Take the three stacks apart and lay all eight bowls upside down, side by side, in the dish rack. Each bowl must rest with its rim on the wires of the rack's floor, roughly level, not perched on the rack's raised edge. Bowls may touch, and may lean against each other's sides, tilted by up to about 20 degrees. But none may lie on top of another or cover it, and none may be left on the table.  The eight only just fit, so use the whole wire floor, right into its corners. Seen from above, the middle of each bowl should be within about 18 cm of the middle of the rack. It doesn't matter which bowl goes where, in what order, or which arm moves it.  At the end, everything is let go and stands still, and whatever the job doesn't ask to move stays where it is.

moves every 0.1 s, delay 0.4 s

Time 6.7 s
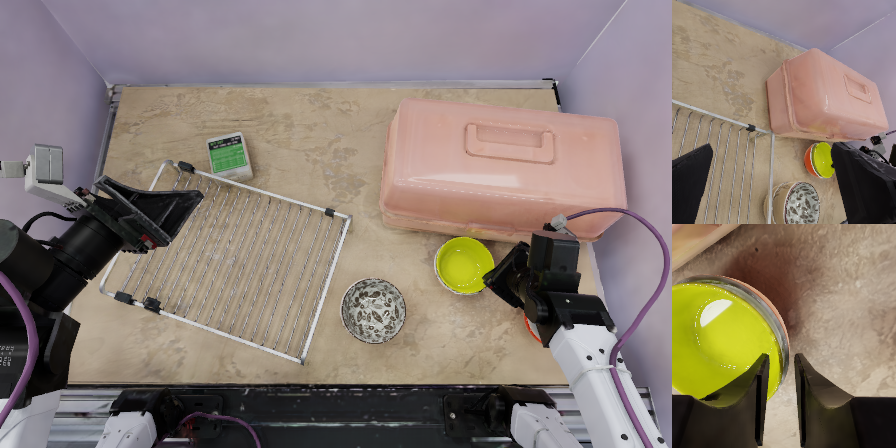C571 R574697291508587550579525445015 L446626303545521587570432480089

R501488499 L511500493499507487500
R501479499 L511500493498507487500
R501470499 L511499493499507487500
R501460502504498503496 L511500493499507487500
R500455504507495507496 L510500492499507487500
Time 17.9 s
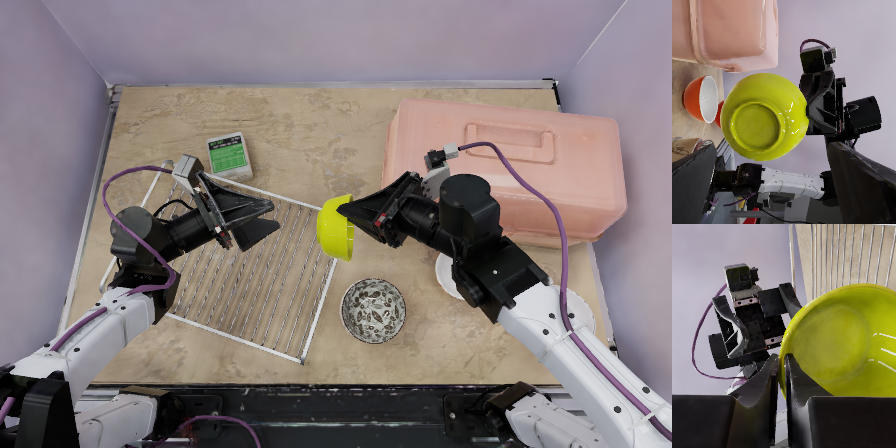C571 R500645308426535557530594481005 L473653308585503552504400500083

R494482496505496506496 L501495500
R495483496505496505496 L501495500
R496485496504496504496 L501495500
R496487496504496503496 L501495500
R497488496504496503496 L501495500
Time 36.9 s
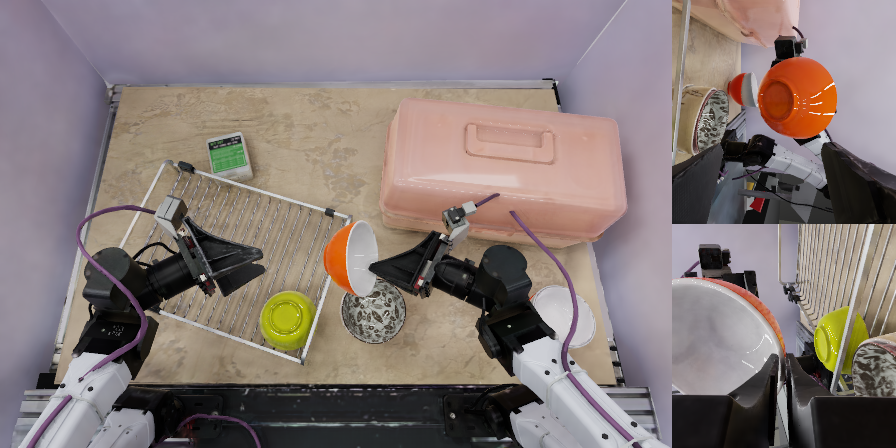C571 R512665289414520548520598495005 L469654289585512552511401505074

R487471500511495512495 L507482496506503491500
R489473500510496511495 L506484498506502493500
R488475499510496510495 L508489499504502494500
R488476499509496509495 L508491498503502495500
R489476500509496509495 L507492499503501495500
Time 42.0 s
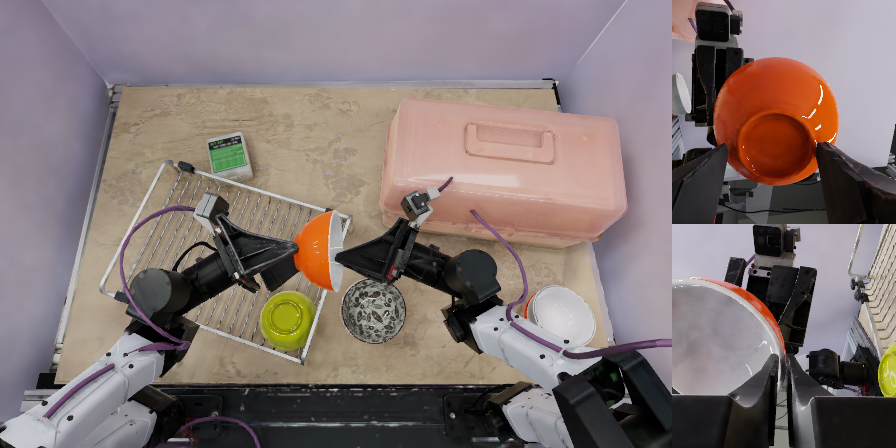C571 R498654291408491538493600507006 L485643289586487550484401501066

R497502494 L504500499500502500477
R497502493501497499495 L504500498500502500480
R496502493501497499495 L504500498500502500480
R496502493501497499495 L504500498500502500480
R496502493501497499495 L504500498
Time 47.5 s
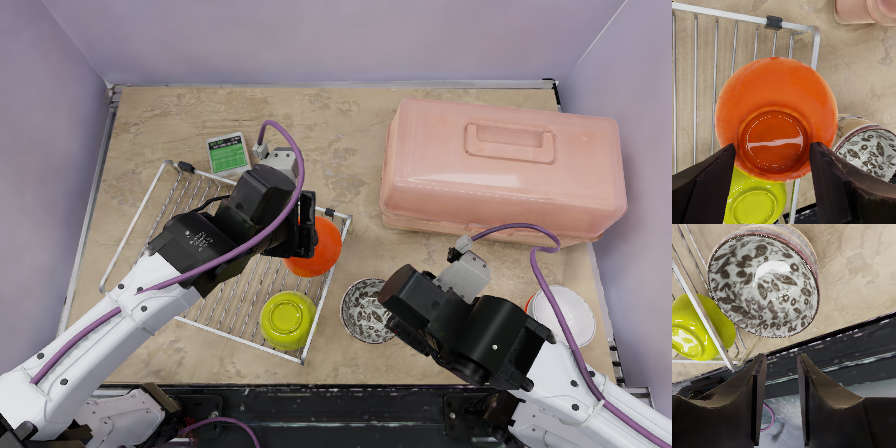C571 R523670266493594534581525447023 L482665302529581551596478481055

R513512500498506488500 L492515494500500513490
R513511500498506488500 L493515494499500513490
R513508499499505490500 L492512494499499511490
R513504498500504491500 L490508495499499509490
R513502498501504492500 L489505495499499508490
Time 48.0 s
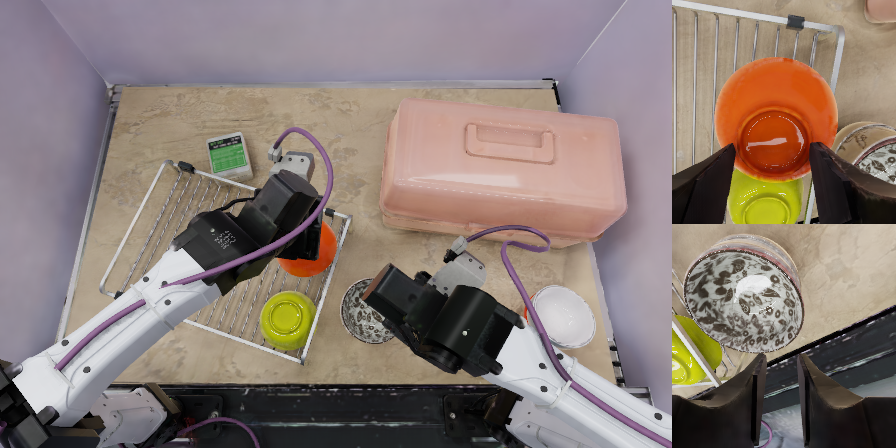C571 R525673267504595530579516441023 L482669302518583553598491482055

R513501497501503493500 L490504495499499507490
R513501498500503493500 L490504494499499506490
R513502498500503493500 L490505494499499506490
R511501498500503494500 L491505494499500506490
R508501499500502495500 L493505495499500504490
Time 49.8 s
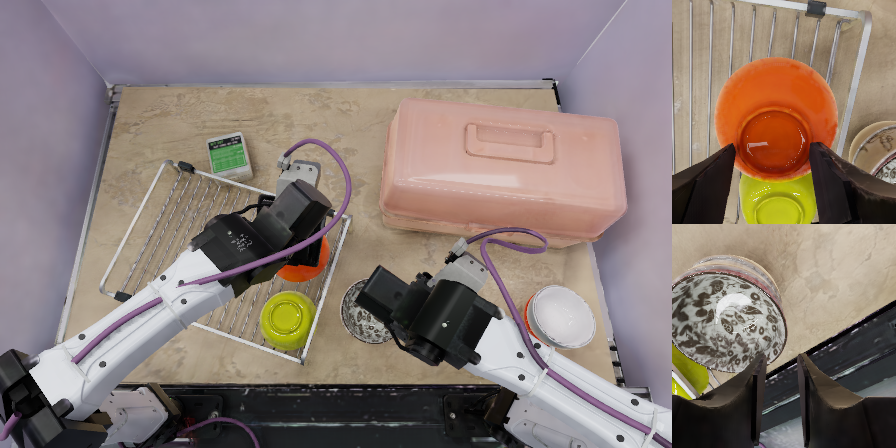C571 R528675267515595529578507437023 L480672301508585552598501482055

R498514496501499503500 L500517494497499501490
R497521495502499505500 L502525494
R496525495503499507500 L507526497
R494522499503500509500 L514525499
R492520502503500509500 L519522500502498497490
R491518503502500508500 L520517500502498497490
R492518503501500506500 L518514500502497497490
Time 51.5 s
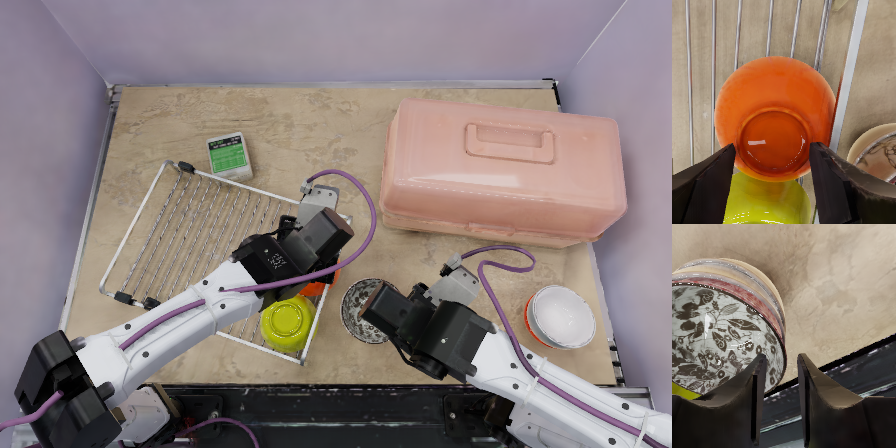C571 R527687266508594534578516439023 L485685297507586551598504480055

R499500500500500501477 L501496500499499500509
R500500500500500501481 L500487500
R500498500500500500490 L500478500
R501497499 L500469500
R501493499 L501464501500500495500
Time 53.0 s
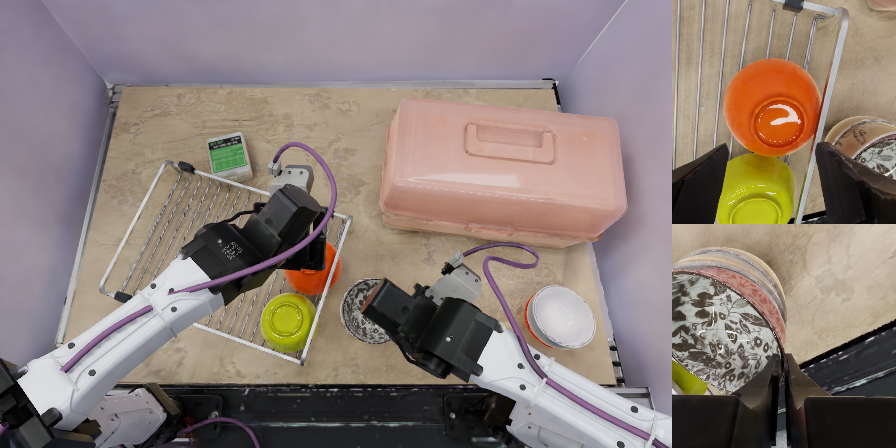C571 R527683265506595531578515439003 L482673299521584550598484487066

R488454502514488522497 L492471500500504474500
R481457506514488523497 L492471500501504474500
R476459510513488524497 L493470499501504474500
R470460514513487525497 L492470499502504474500
R467460517513486526497 L492468499502505473500
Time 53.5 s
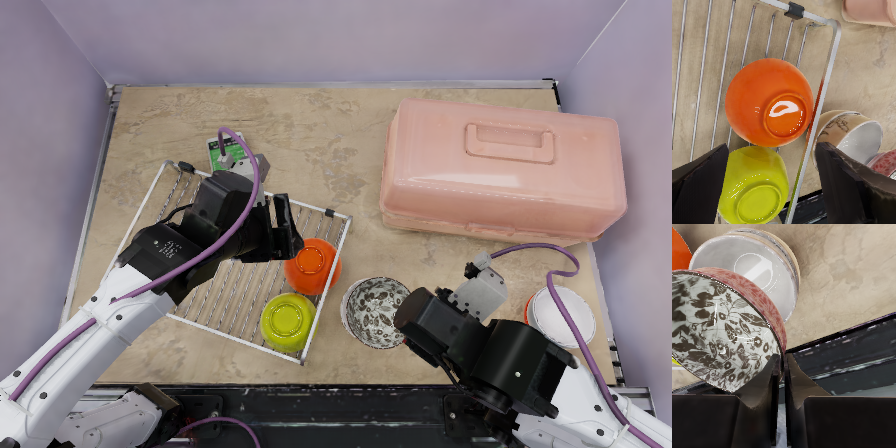C571 R528669263488591541579533448003 L474668300538579548591460493066

R462459520513485527497 L492469499502505473505
R457457523514485529497 L492468498502505473505
R452456527514484530497 L493468497503505474505
R449455529515484531497 L492467496503506474500
R447456533515483532497 L491466496504506474500
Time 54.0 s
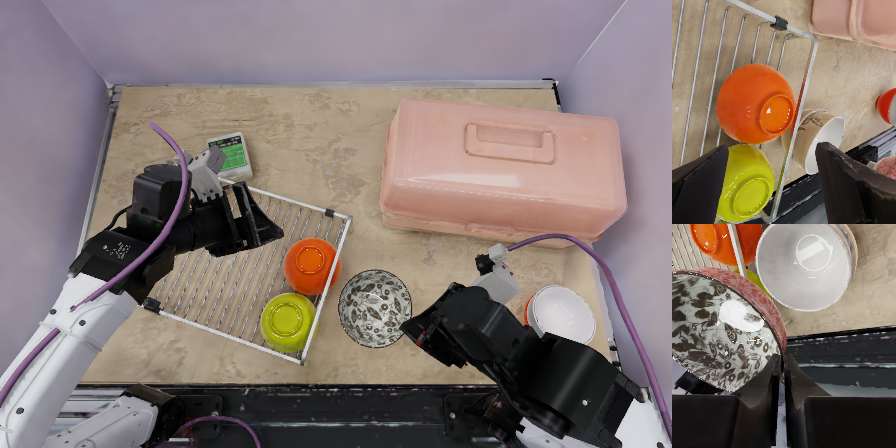C571 R524659265463580547573557462003 L467663303555568548578438497066

R446457535515483533497 L491466496504506474500
R456462527513486527497 L496470494505506480500
R456462527514486527497 L496470493505506480500
R456460527515486528497 L495469494505506480500
R460461525514488527497 L494472494505505482500
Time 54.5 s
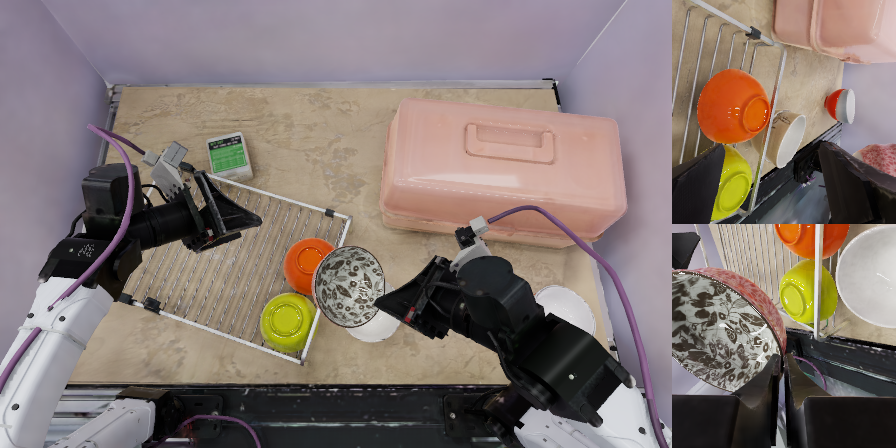C571 R513653274438563546559577475003 L460658305570553549559420502071

R461468529513488527497 L492472495505505482500
R461469530512488528497 L492472494505505482500
R464467527512489527497 L492474494505505484500
R464471528512489528497 L491474495504505483500
R464471527513488530497 L491474495504505482500
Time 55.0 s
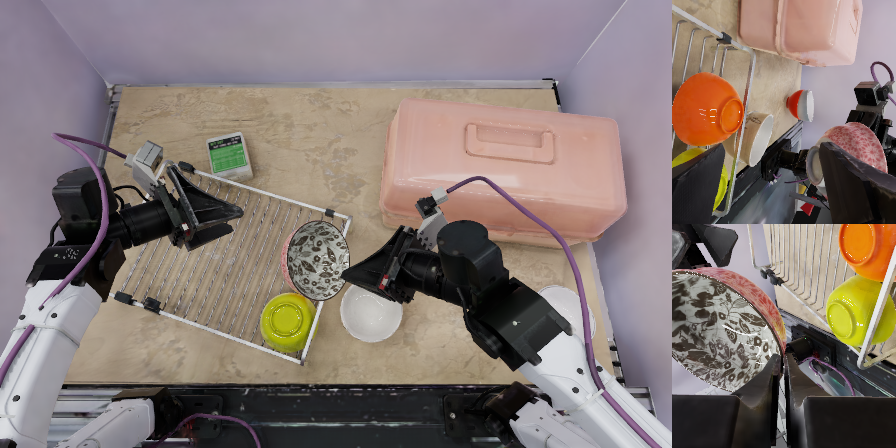C571 R501653284422547540545588484003 L456654306578538550542409503071

R468470524513489528497 L491477495504505484500
R472473522512489527497 L492478496503505485500
R477471516512490525497 L495477496504506487500
R479469514513490525497 L497477495504505488500
R482471511512491522497 L497480495504505489500
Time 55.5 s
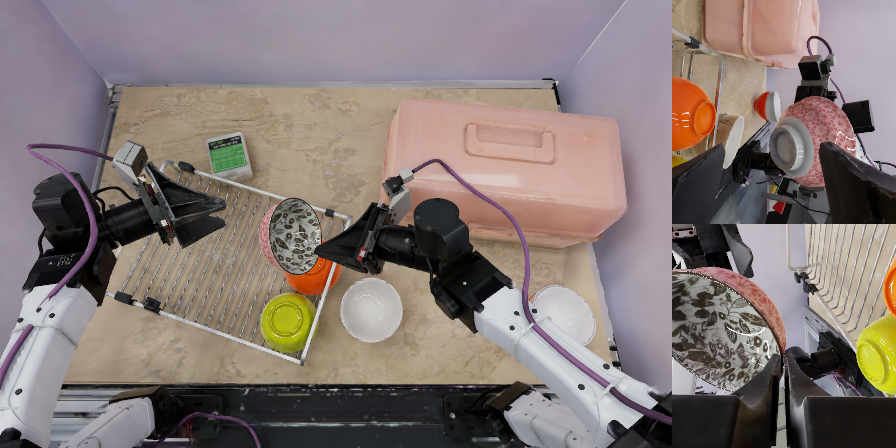C571 R489657295411529534527596488003 L452649307582523552524403504071

R486468508512493520497 L497482494504504492500
R487464506512494518497 L500485494504504493500
R488462506512495517497 L503487493504504495500
R488464506512495516497 L505490493503504496500
R488466506511495515497 L507492493503504496500
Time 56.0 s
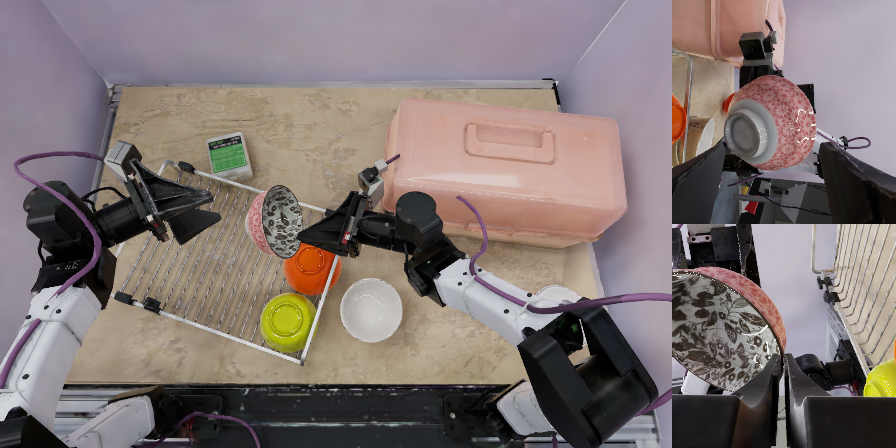C571 R482663302405513528511599490003 L450645309585510552509401504071

R489467506511495515497 L508493493503504497500
R489468505510495514497 L509495494503503497500
R490467505510496513497 L507494495503502498500
R492467503510497511497 L504495496503502499500
R494466502510497510497 L502495497503501499500
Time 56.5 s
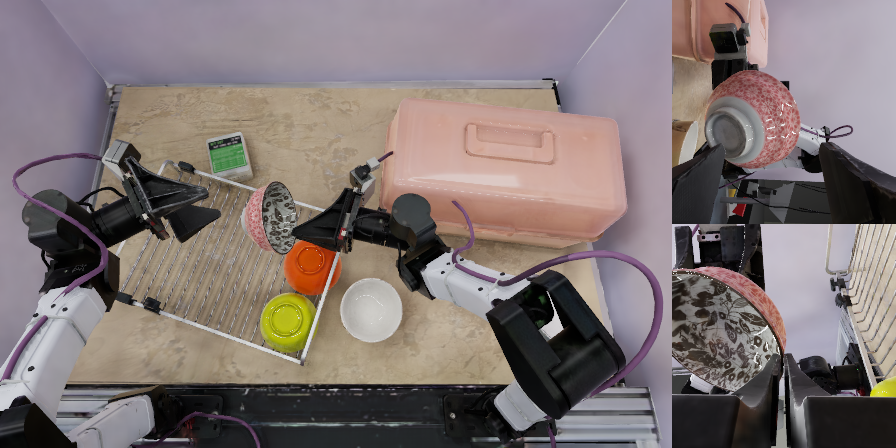C571 R479663304403504525502600491003 L451643309585504552503400503071

R495467500510497510497 L501496497
R495468501509498509497 L501497497
R495470501509498509497 L501497497
R495473501508499507497 L501498497
R497481499506499505497 L501499497
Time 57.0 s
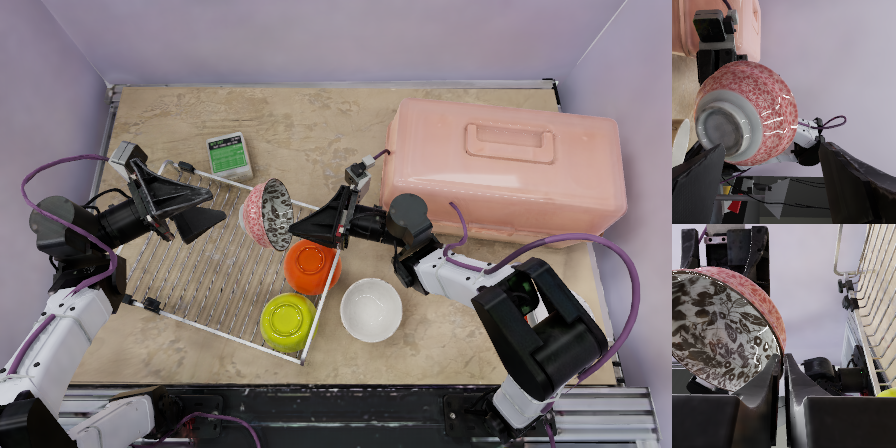C571 R478663306403499523498600492003 L453642308586501551500400503071

R498491498503499503497 L501499497
R499497497 L501499498
R499499498 L501499498
L501499498
R500503501
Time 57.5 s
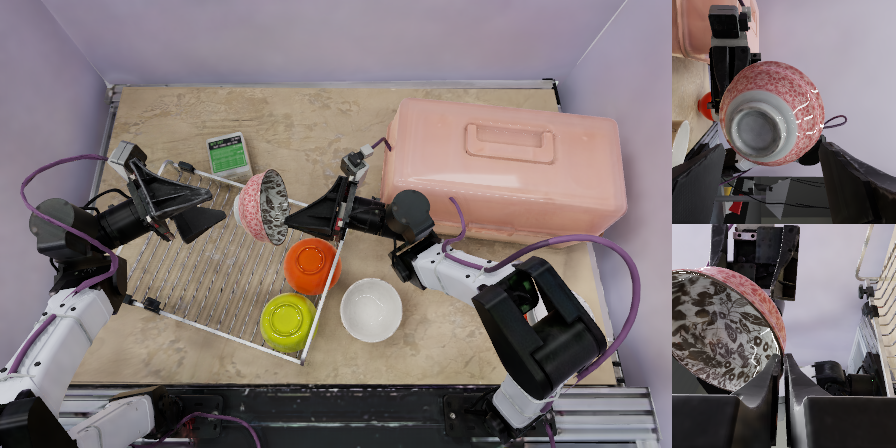C571 R477656306403491522491600499003 L453642308586500551499400501071

R500503502
R500503501
R500502501
R500502501
R500502501
R500502501
R500502501
R500502501
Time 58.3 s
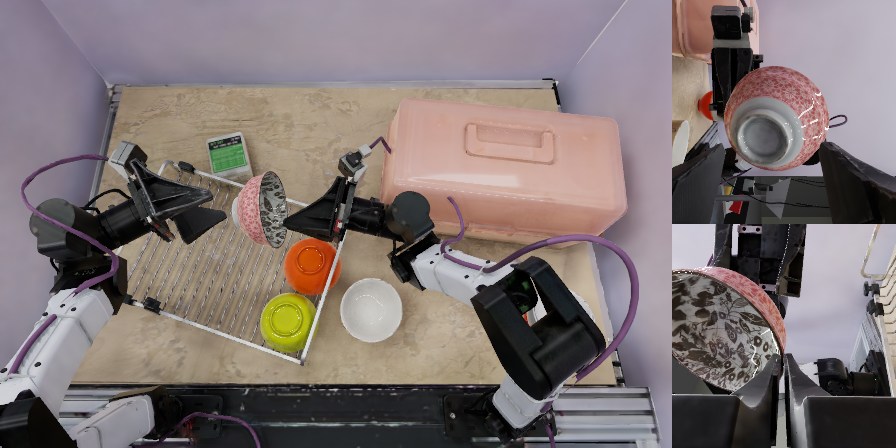C571 R476655305403489520489599500003 L453642308586500551499400501071

R502495500 L504497495
R504489498500501500497 L508493491500501498500
R510477493501500501497 L515488485499500496500
R516465488 L518485482498500494500
R525454481503500503497 L519483482498498493500
R531452475503500503497 L518481485498497493500
R528467478 L512485493498496494500
R528479478499499500497 L512486495497495494500
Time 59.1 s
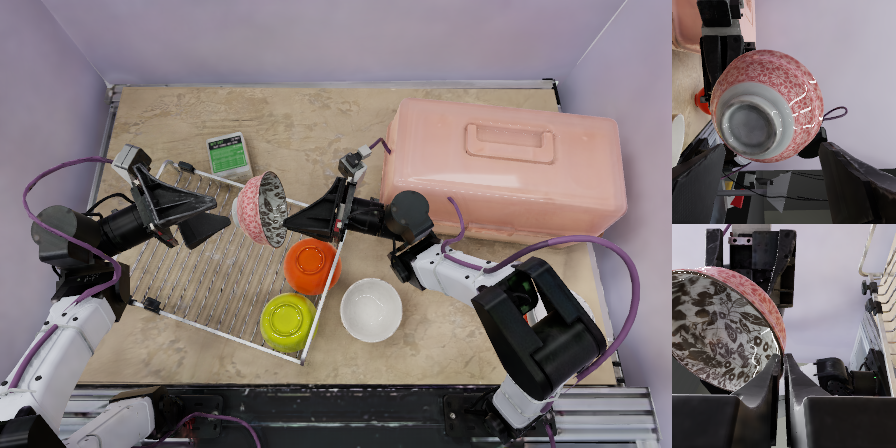C571 R477654305403491520490600499003 L456640303588499548499400500071

R527487478497499499497 L511488496496495493500
R525493479496499498497 L510490496495495494500
R525492479497499499497 L511490496495496494500
R523493480 L509491500495495494500
R521499482497498499497 L508495502494495495500
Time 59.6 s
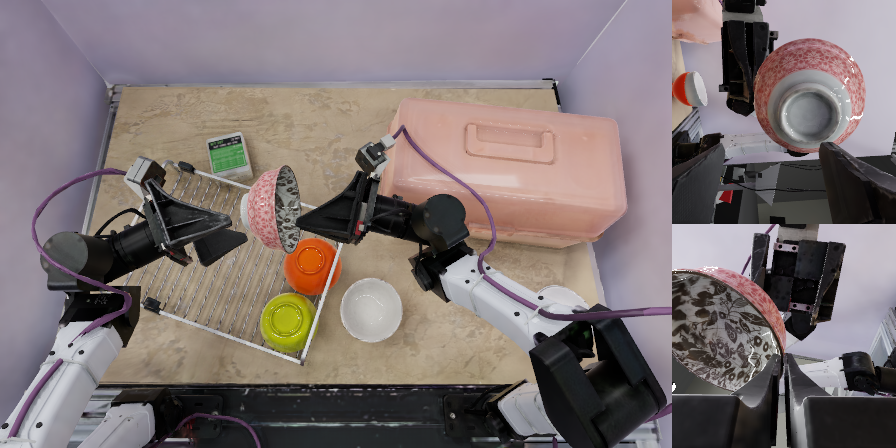C571 R485637299403484520485599506003 L464633295589493546493400498071

R519502485497499499497 L507497503493495495500
R515502487497499499497 L504498505494495496500
R513505488497499499497 L504499506494495497500
R512506489497499499497 L504500507494495497500
R511509491 L505500507494496497500
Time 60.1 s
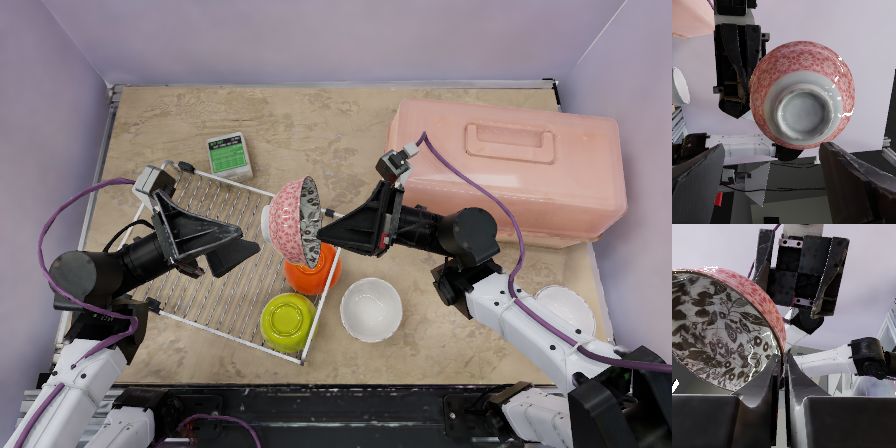C571 R492633293403483520484599507003 L469629290588488545489401496071

R511509491 L506499506495496497500
R511508490 L506499507495496497500
R510505491 L503500507495496497500
R509501492 L500500508495496498500
R507499493 L498501509495496498500
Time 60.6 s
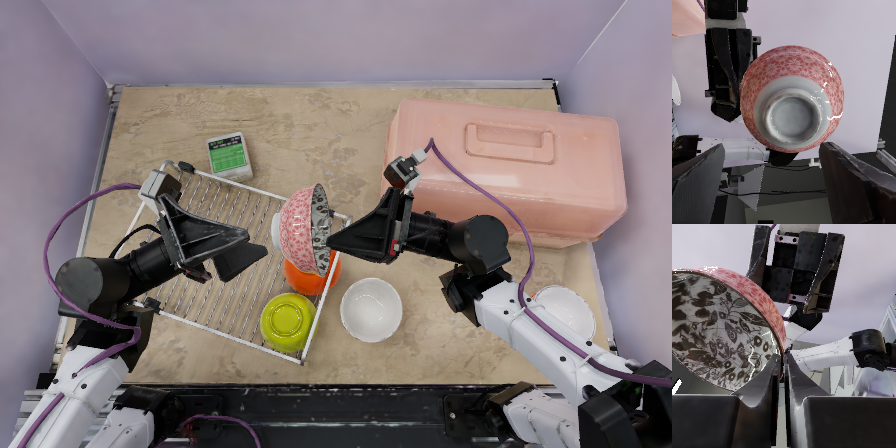C571 R495634291403484519485599505003 L472627288588487546486401497071

R507500493 L498502508496496499500
R507500493 L498502508496496499500
R507500494 L498502508496497499500
R505499495 L499502507496497499500
R503499497 L499501505497498499500
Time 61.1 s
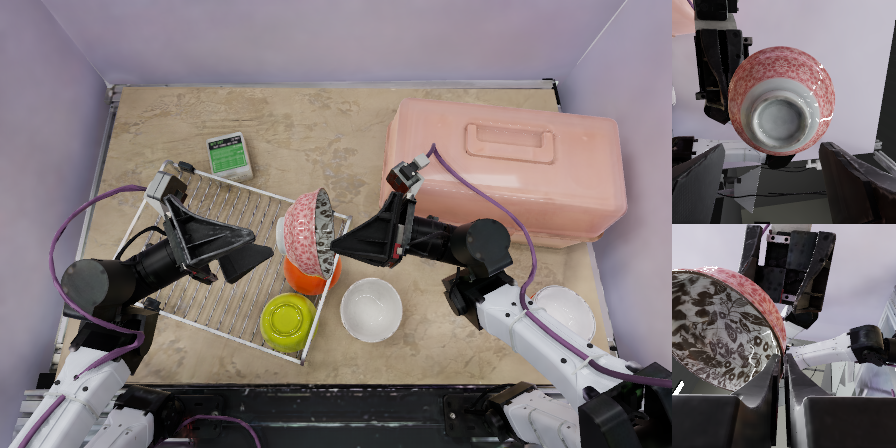C571 R496635290403485519486599503003 L474627288587486547485401498071

L500501503
R500502500 L500501502
hold
hold
hold
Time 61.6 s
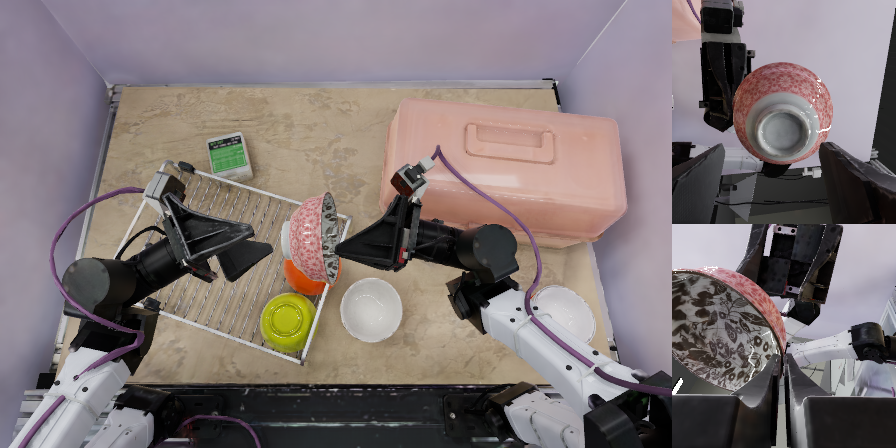C571 R498635288403484519485599504003 L474627289586486550484401501071

hold
hold
hold
L505497497
L510496494501500501500
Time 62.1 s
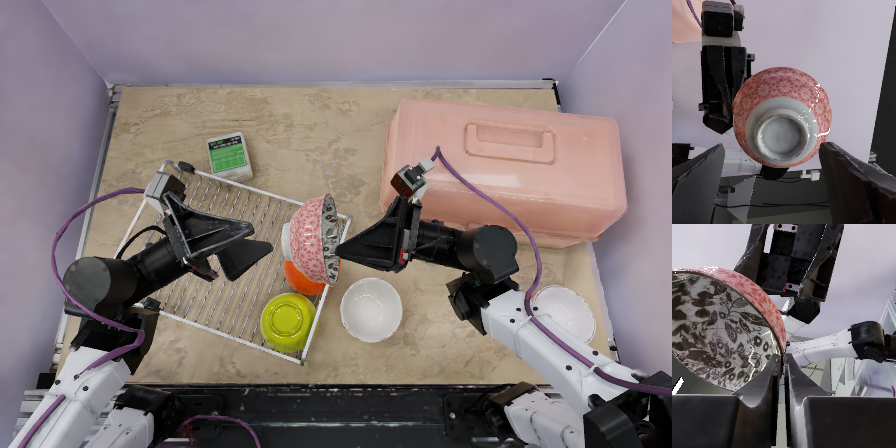C571 R498635288403484519485599504003 L473627290585487550484401502071

L514495494
L515493496502498502500
L515490499503497502500
L515488501504496502500
L510485502506496501500
L507485504506496500500
L506486504506497500500
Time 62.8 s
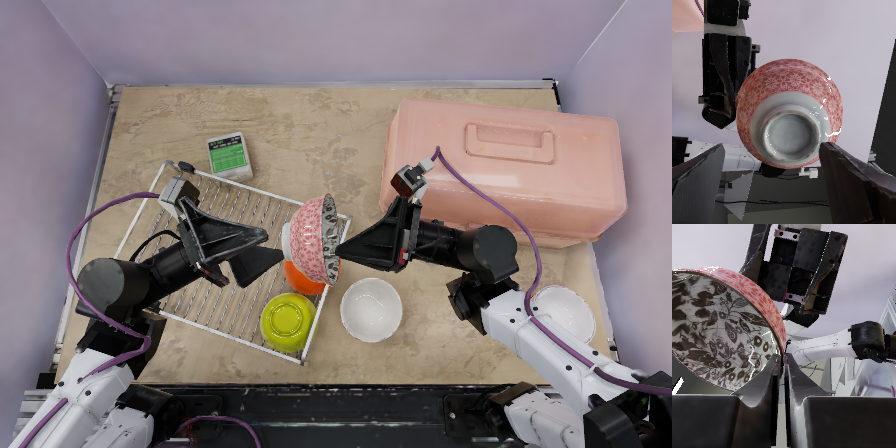C571 R498635288403484519485599504003 L479629288587489549485401506071

L509485503506498500500
L510485501506499500500
R498501498 L509485499506501501500
R497501496 L509486497507502501494
R497501495 L511486495507503501494
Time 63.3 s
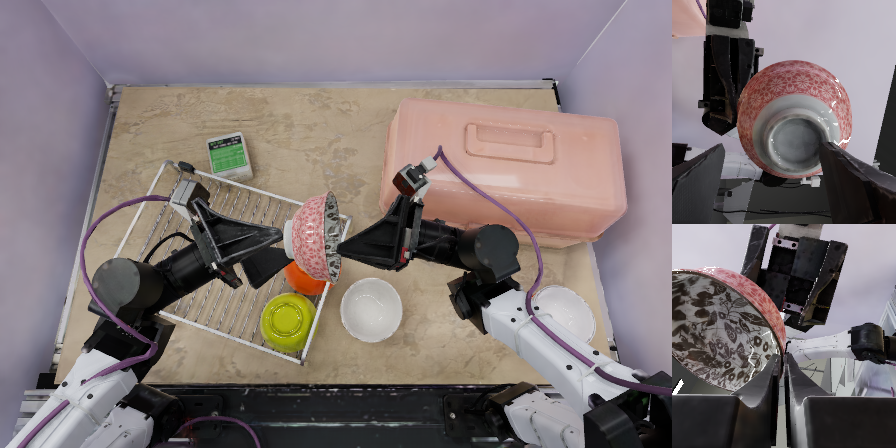C571 R499635289403484520485599504003 L482629288585490552485401506071

R497502495501497500497 L511487494507503501490
R497502495501497500497 L512489493506504502493
R497501495 L510491492506504502493
R497501495 L510493492505505503500
R497502496 L509495492505505503500
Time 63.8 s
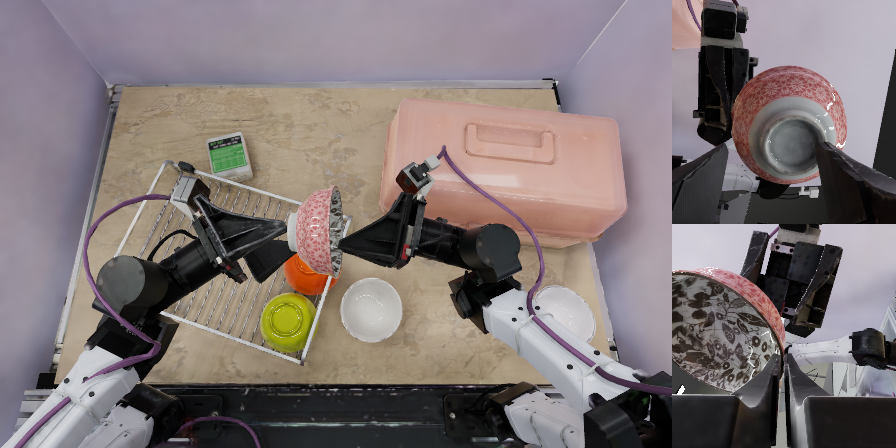C571 R499635290404484522484599503003 L484627290583489555484401505065

R497502496 L509496492505505503500
R498502496 L508496492504505503500
R498501496 L508496492504505503500
R499501497 L507497492504505503476
R500501498 L506499493503505503476
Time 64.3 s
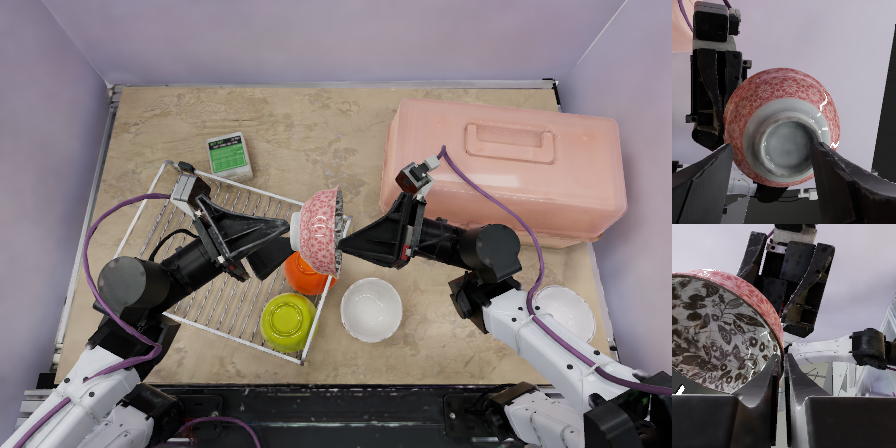C571 R499635290404484522484599504004 L484626291582488556483402504058

L506502494502504503483
L505504495500504502500
L505504495500504502500
R501500502 L504504496500504502500
R501500502 L504503495500504502500
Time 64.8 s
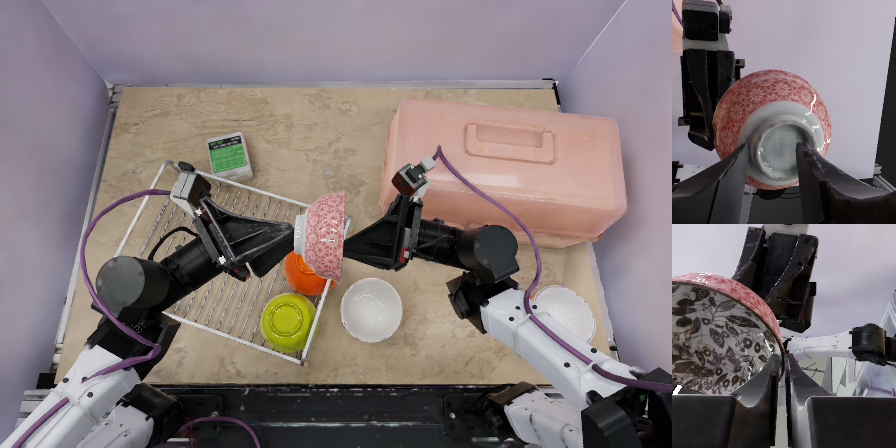C571 R498635289403484519484599504004 L485624290583486554484401500036

R501500502 L503503495500503502500
L503502495500503501500
L503504496499503502500
L503504496499503502500
L503504496499503501500
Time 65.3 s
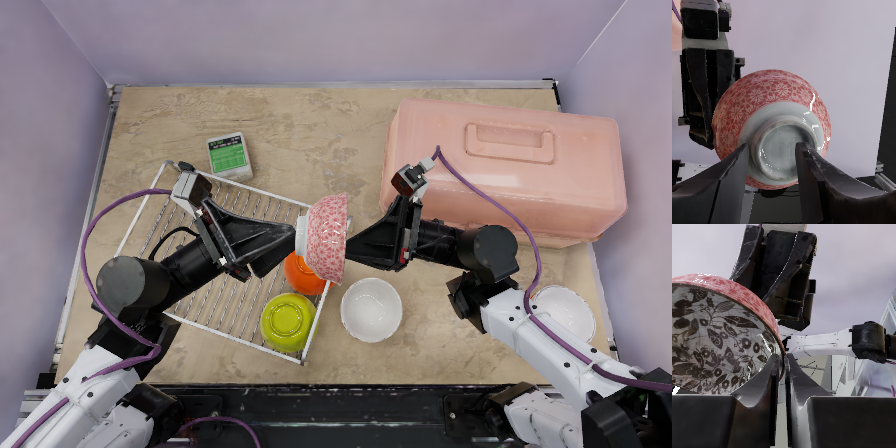C571 R498635288403484518484599504004 L485624290583486554484401499036

R501500502 L503504496499503501500
L503504496499503501500
L503504496499503501500
R501500502 L503504496499503501500
L502504496499503501500
L502504496
L502503496
R500499502 L502504496
L502504497499502501537
R500499502 L502504497499502501537
L501501497499502500527
R500501502 L498494499
R500501502 L498494499
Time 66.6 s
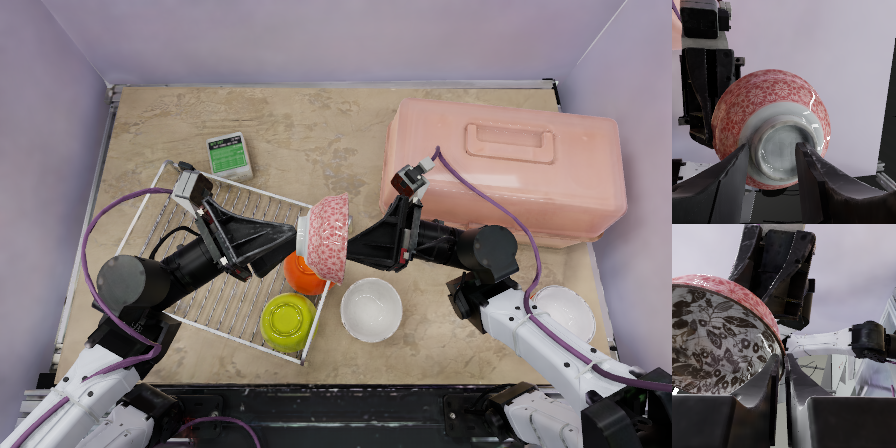C571 R498635288403484518484599504004 L486624289584487553485401500041

R500501502 L498494499
R500501502 L498494499
R500501502 L492495499
R500501502 L486496499
R501501502 L479498499
R502500503 L476500502
R503498504 L475504506499496499500
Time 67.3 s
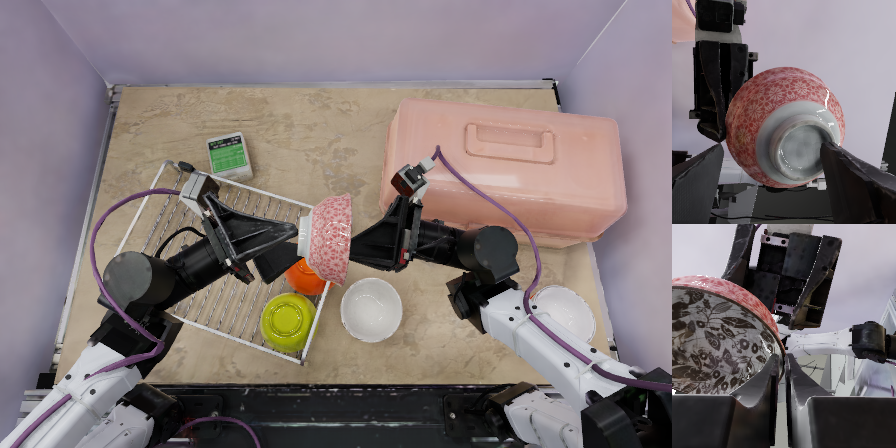C571 R498635288403483518484599505005 L487626289585490551487401503072

R503498503 L480506507498495499500
R503498502 L483505507498495498500
R502498501 L484505508497495498500
R502498501 L483505510497494498500
R502498500 L483505511497494498500
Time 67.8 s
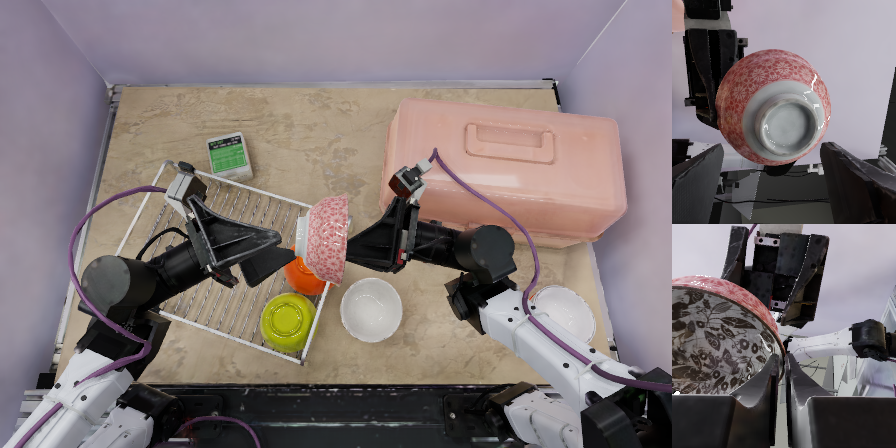C571 R497636288403485518485599502005 L482625286588488547487401499072

R501498500 L483504510497493498500
R500498499 L485504510497494498500
R500498499 L488503510498493498500
L490504511497493498500
L492504511497493498500
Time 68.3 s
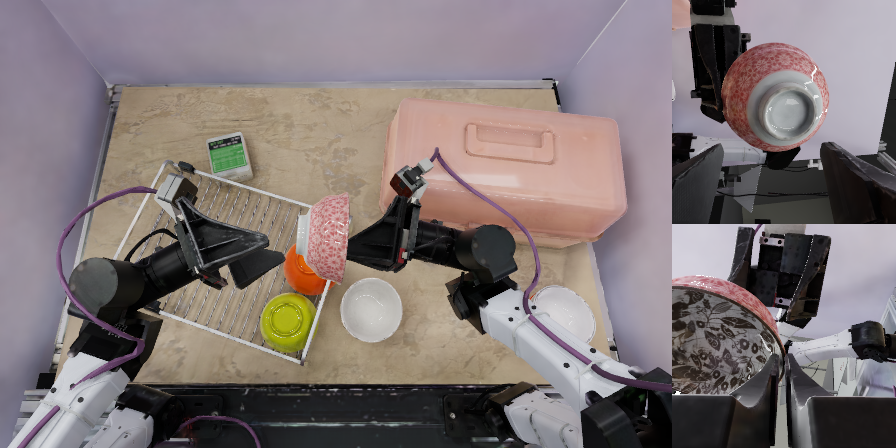C571 R498636288403485519485599502005 L478626286588489546487401500072

L491504511497493498500
L491504512497493498500
L491504512497492498500
L493503511497493498500
L495500509498494498500
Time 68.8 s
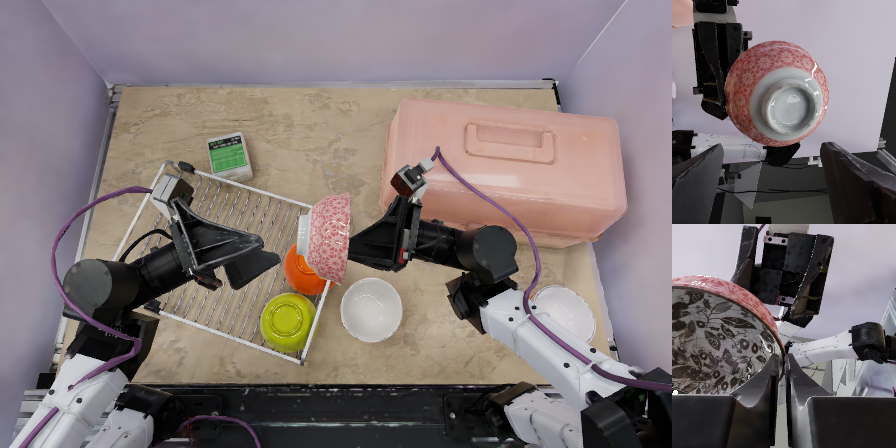C571 R498635288403484519484599504005 L477626285589488545487401499072

L497499507499496499500
L498499505
L499500502
hold
hold
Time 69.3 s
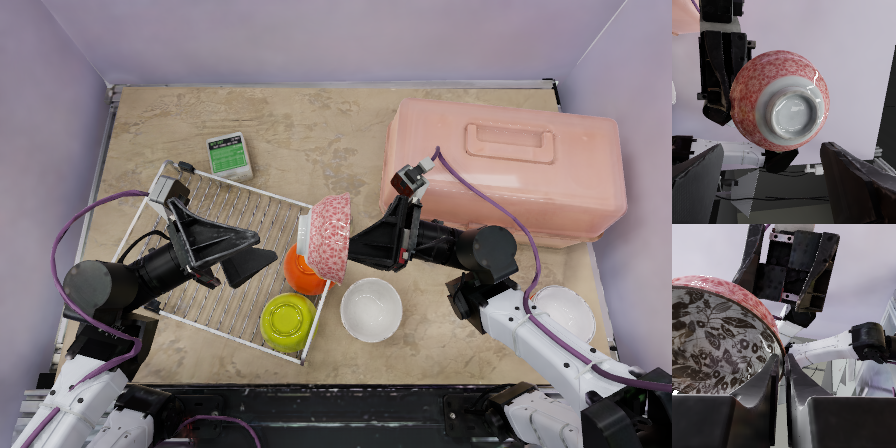C571 R498635288403484519484599504005 L475627287587488549486401501072

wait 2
L504495501500501505500
L509490502501502510500
L513484502501503518500
L517480502503505523500
L519490501500505524500
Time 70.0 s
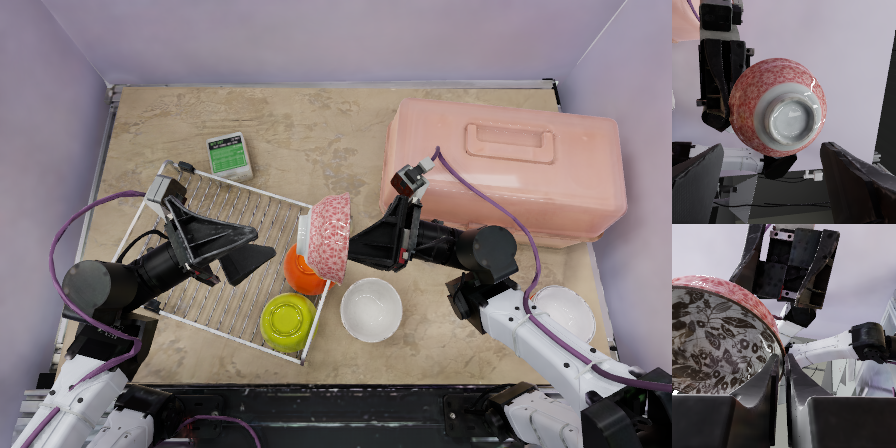C571 R498635288403484519484599504005 L475627288585488551486401501072

L518505501497504522500
L515516500495503519500
L510516499496502514500
L509510498498502509500
L510504497500502505500
